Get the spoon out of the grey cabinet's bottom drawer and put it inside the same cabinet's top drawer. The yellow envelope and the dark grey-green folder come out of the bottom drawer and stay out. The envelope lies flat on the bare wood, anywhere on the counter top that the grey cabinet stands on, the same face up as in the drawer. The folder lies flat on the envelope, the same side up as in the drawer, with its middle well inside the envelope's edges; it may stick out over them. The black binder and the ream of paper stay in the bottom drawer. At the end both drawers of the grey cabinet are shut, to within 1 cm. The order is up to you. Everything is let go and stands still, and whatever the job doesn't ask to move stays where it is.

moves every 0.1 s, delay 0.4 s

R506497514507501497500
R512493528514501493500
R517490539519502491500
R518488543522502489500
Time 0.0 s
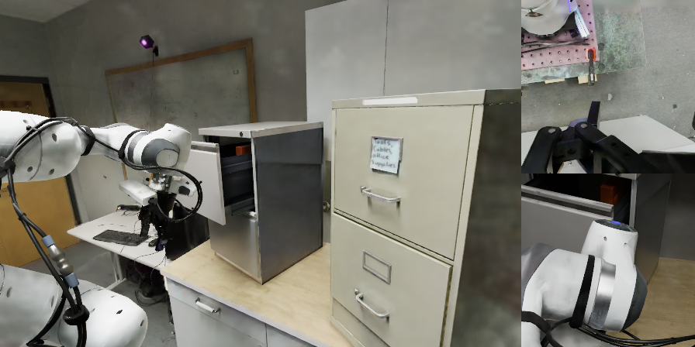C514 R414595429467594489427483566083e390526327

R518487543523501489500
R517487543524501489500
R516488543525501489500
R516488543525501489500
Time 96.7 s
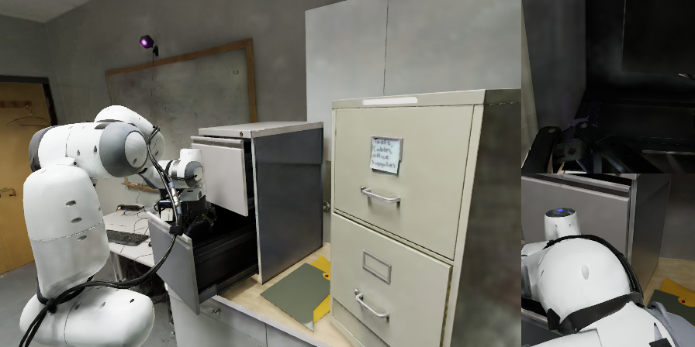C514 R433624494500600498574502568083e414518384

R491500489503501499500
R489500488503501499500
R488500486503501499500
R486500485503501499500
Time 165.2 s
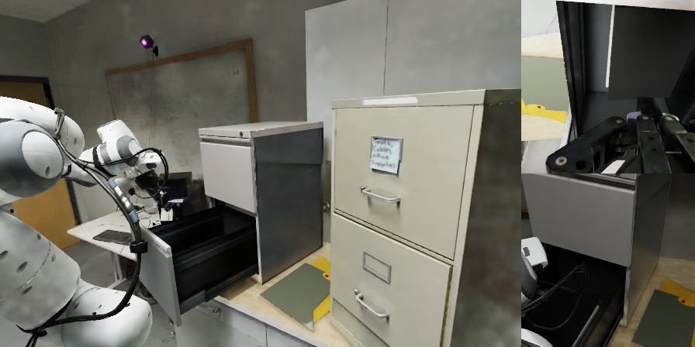C514 R409588483529591531429498571000e397518343

R471518455496505501500
R471523455495505501500
R467528453495505501500
R475540460495504501500
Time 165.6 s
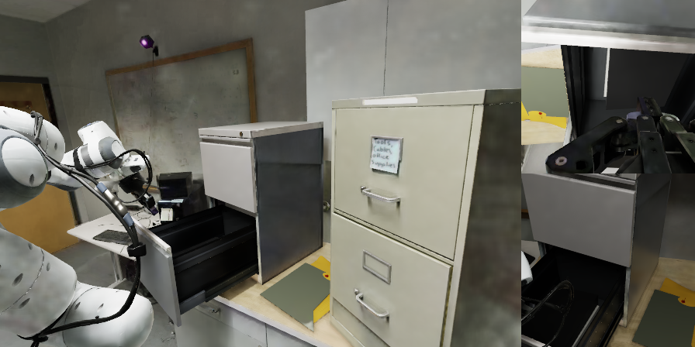C514 R400588475528591531429498571000e396521336

R485551468496504501500
R495559475496505501500
R499550482496505502500
R501549486496505502500
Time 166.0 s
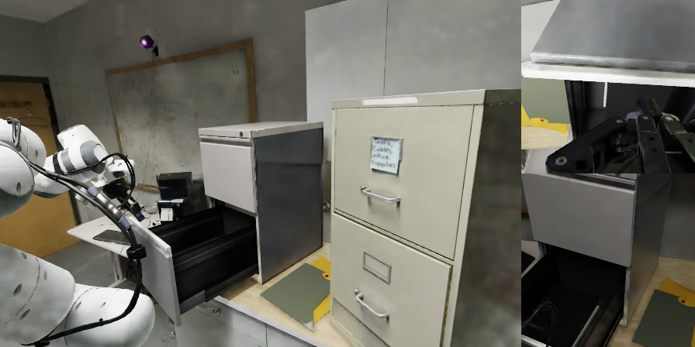C514 R392589468529591531429498571000e396523330

R501547490497504502500
R501547492497504502500
R502545492496504502500
R503536491496504501500
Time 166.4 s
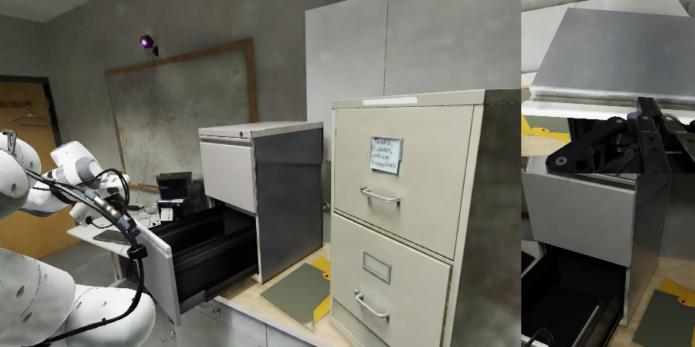C514 R389601463529591530430499571000e396524327

R506530494496505501500
R508525496497505500500
R509523496497505500500
R509522496497504499500
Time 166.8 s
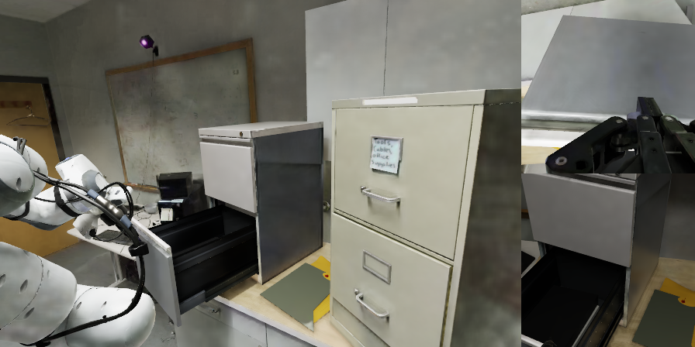C514 R389611463528591530429498571000e396523330

R509522496497504499500
R509521496497504499500
R509521496497504499500
R509520495497504499500
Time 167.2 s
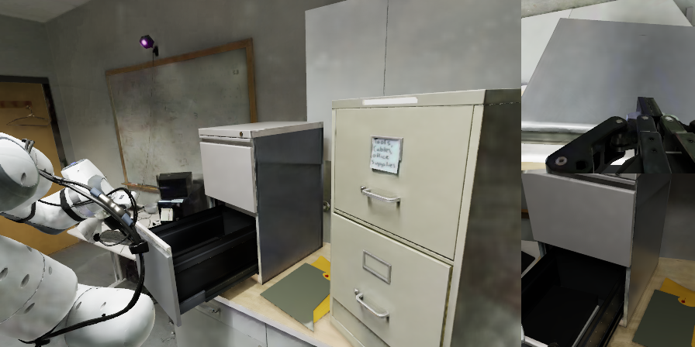C514 R390615465527592530430497571000e395522332

R507518493497504499500
R506516491497504498500
R505514491497504498500
R505513490497504498500
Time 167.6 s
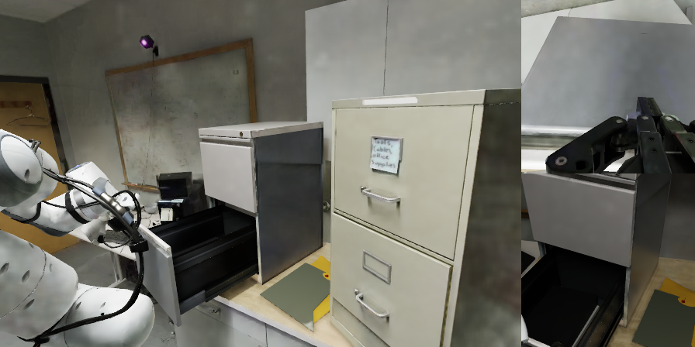C514 R391617466527592530430497571000e395521335

R505513490497504499500
R505513490497504499500
R504511491497503499500
R503507494498502499500
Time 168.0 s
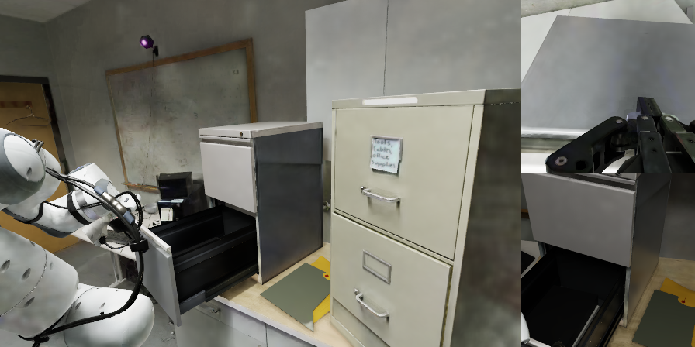C514 R392618467527592530430497571000e395521336

R501503496
R500500498
R500499498
hold
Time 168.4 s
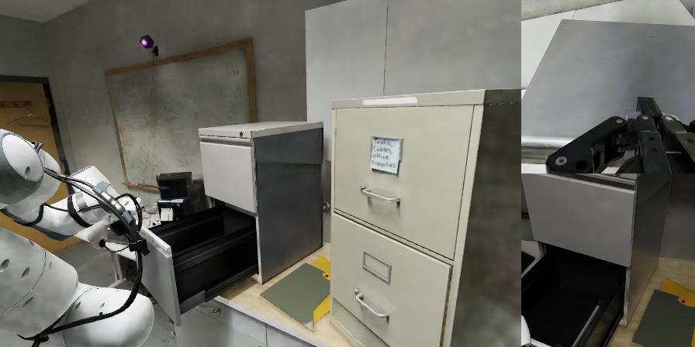C514 R393621465528592528431499573000e394521336

hold
hold
R499498500
R499498500
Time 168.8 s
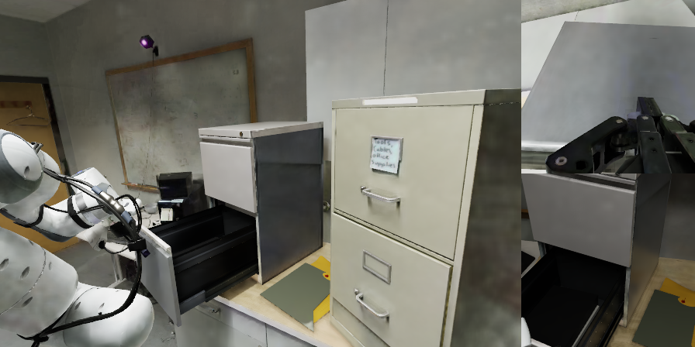C514 R393621464529592527432500573000e394521336

R499498500
R499498500
R499498500
R502498503
R506499506
R510500509
R513500512
R518501518
R523502524
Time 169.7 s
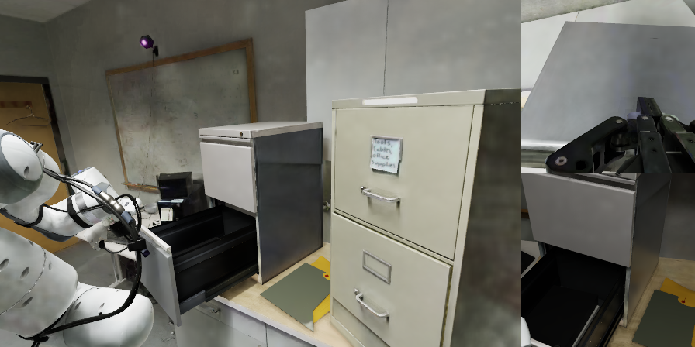C514 R393621464529592527432500573000e394521336

R529503532
R537503539
R534503537
R539503541
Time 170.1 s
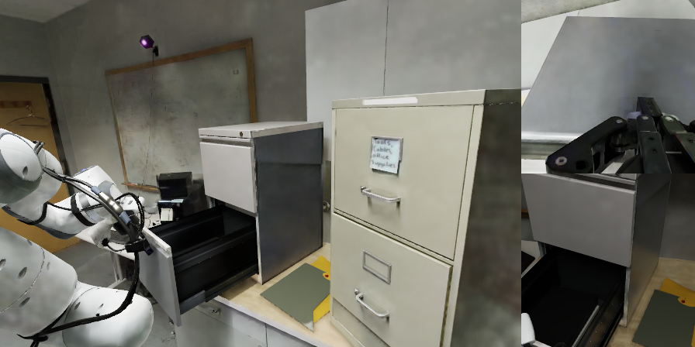C514 R396620466529592527434500575000e393521338

R541503543
R541503543
R543503545
R544503546
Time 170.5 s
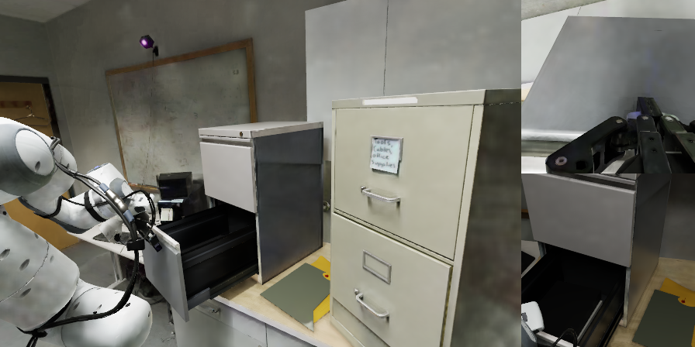C514 R403620472529592526434500575000e394519344

R544503546
R545503547
R546503548502498499500
R545503547502497499500
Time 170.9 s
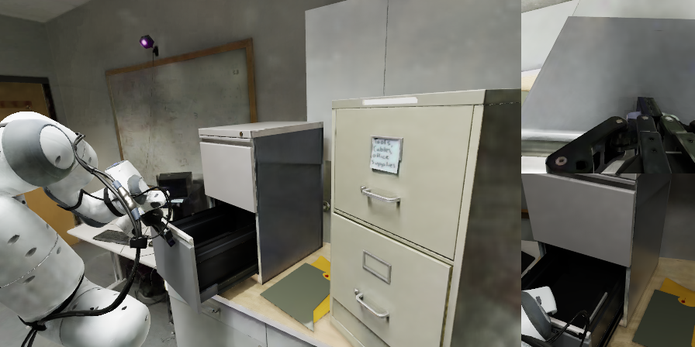C514 R411620479529592525434501575000e396517352

R545503548502497499500
R546503548502497500500
R545503547502497500500
R546503548502497500500
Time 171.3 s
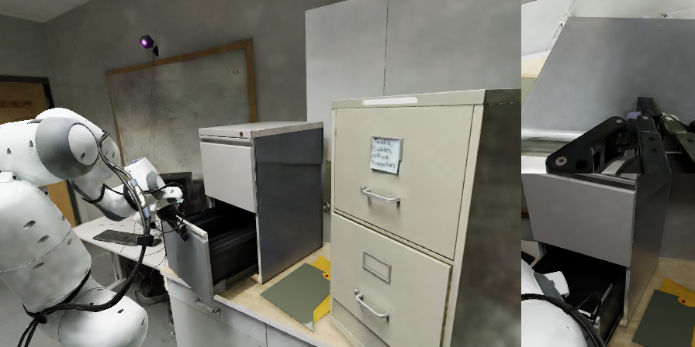C514 R422620490530592525434501575000e401515364

R547503549502497500500
R545503547502497499500
R545503548502497499500
R546503548502497499500
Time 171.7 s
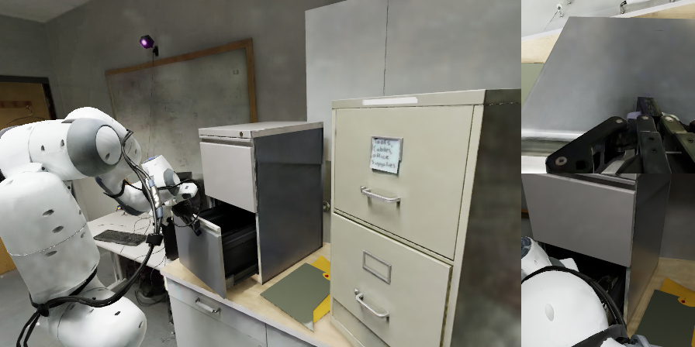C514 R433620499530592525434501575000e407516374

R538503541502497499500
R535503538502497499500
R533503536501497499500
R531503535501496498500
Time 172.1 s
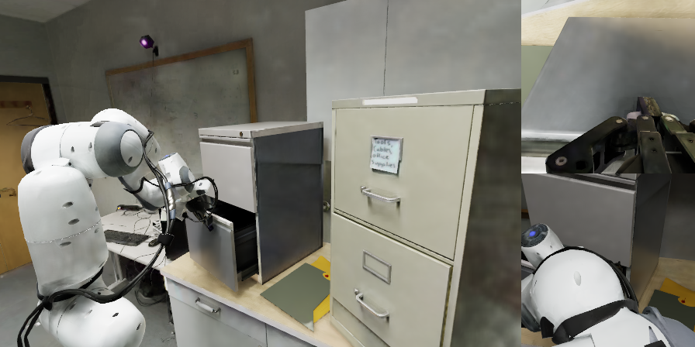C514 R443620509530592525434501576000e414517382

R530503534501496498500
R525503530501497498500
R523503527501497499500
R521503525501497499500
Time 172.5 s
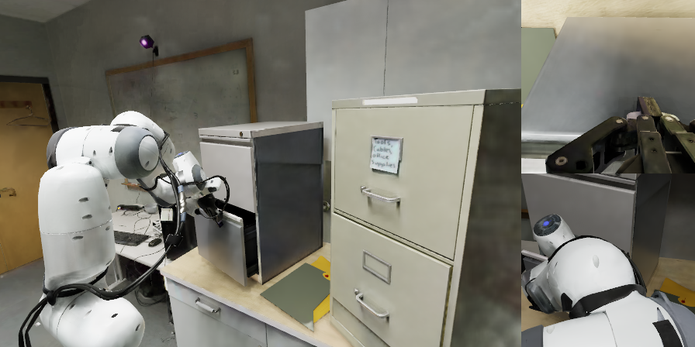C514 R452621516529592526435500576000e419520389

R519503523501497498500
R516503520501497498500
R515503519501497498500
R515504518501497498500
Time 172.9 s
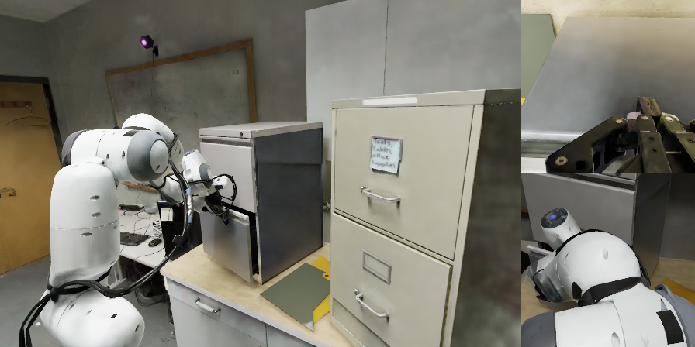C514 R457620521529592526434500575000e422522394

R513504516501496498500
R514504517501496498500
R515504517501497498500
R514504517501497498500
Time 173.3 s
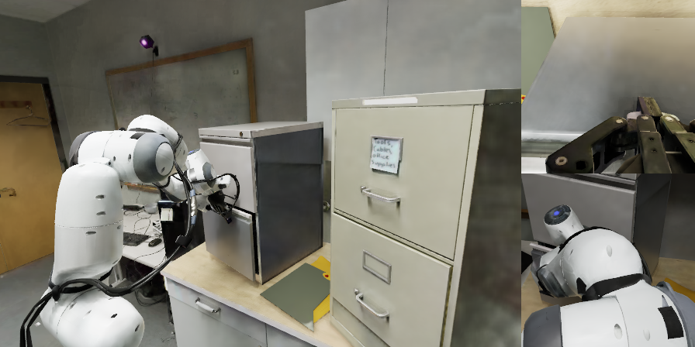C514 R459620524529592526435500576000e424523396

R513504515501497498500
R511504514501497498500
R510504512501497498500
R509504512501497498500
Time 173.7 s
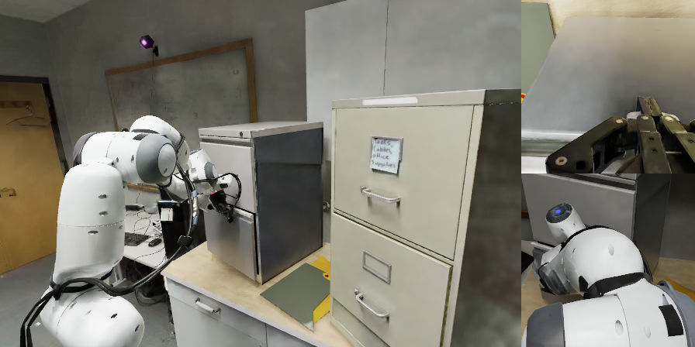C514 R460620525529592526434500575000e425524397

R509504511501497498500
R508504510501497499500
R506504509
R503504506
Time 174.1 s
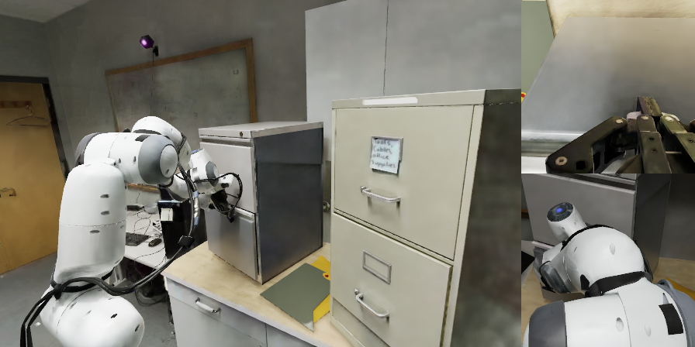C514 R461620526529592526434500576000e425524398

R501503503
hold
hold
R490494491501500500540
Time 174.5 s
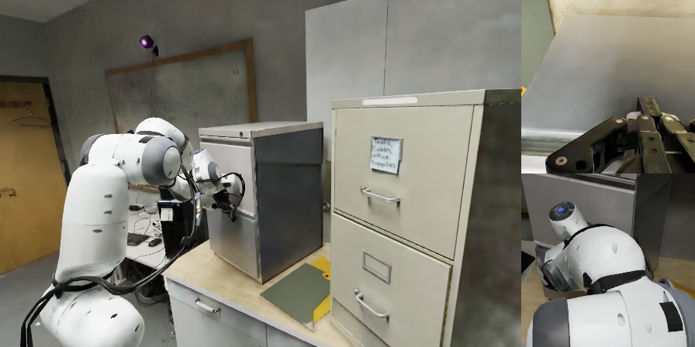C514 R464621529530592526433501574000e426525400

R480490482501500500540
R470479471500500501540
R461469458498501502540
R455459450496501504540
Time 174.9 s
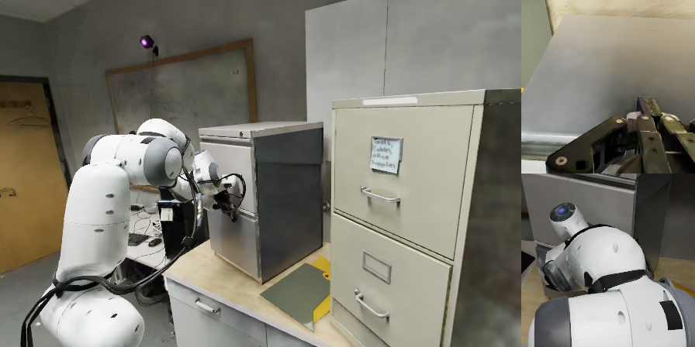C514 R464621529530592527432500574002e427526400

R452453443493502505540
R462465449493502504540
R463466450493501504534
R462468450492501506525
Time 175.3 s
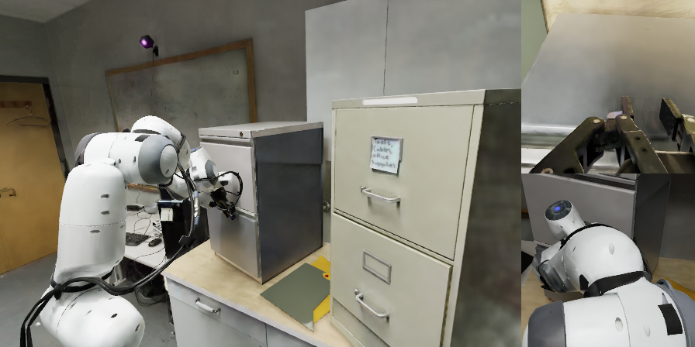C514 R459616529529591530431498573035e424524397

R459465448491501507516
R456459447491501507507
R463470456493501506500
R472483466494501505500
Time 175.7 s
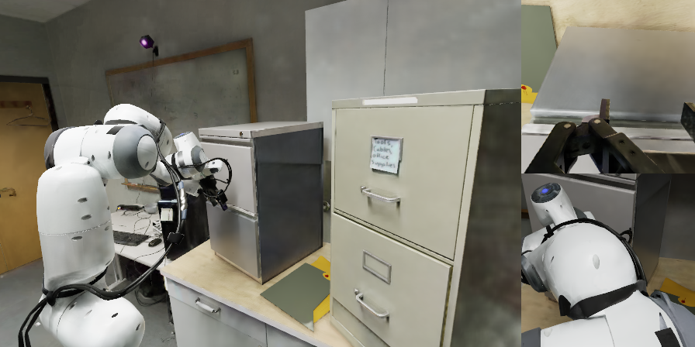C514 R451602521527593527431499573072e417519387

R480497474495501504500
R484506479495501504500
R485509482496501504500
R485508482496501504500
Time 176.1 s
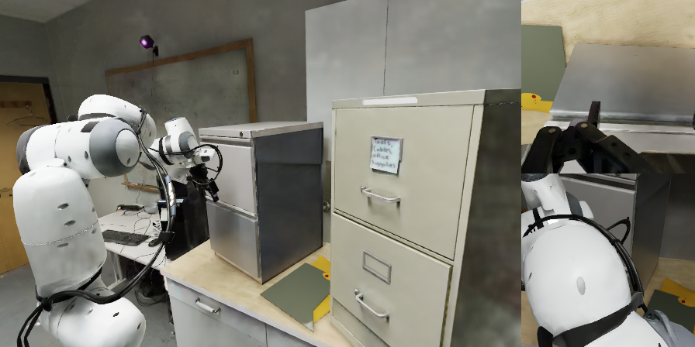C514 R444590513523595523432499573083e412517380

R487506484497500502500
R491503487
R495500490
R498498493
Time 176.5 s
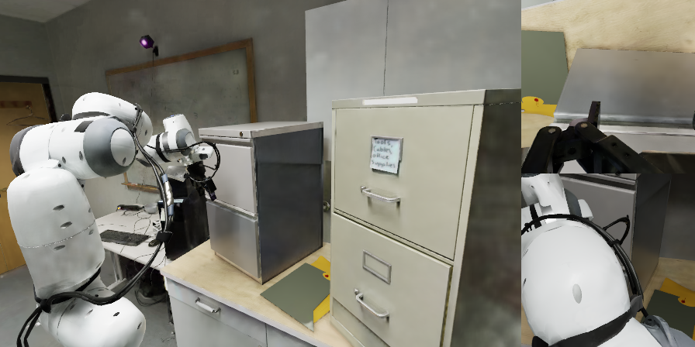C514 R442590510521595521432499573083e411516378

R501498496
hold
R502500501
R502501503
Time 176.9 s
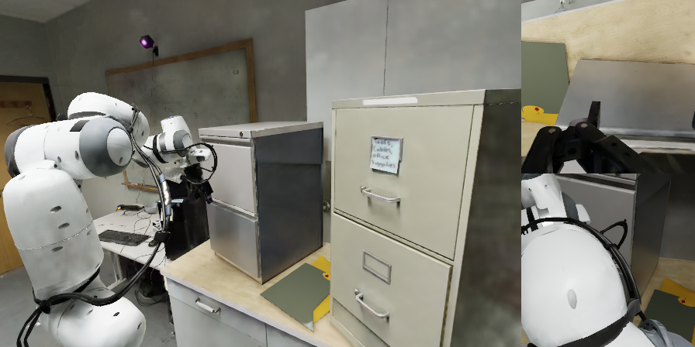C514 R439591507520596519432500573083e410516376

R501501503
R501501503
R500501503
R500501503
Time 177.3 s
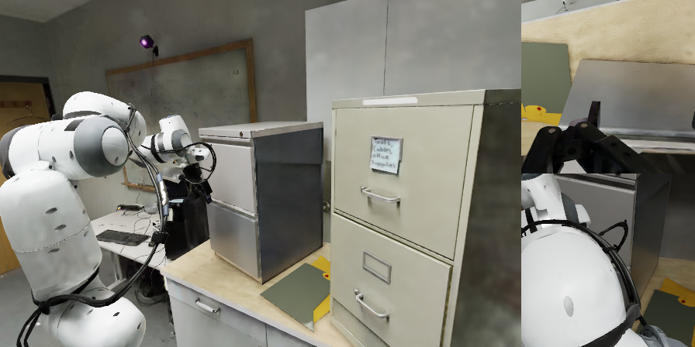C514 R439591506521596519432500573083e409516375

R500501503
R500501503
R500501503
R500500503
R500500503
R500499503
R500499503
R500499503
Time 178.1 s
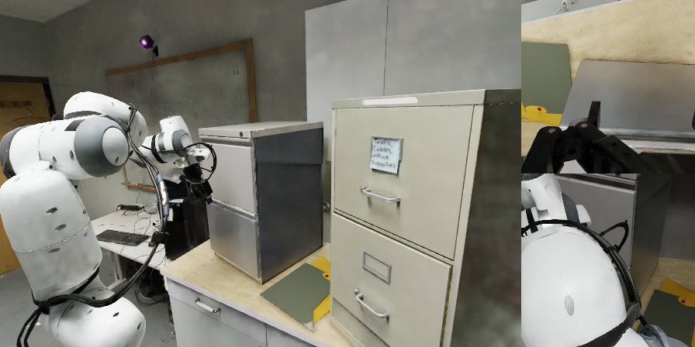C514 R439591506520596519432500573083e409516375

R500499502
R500499502
hold
hold
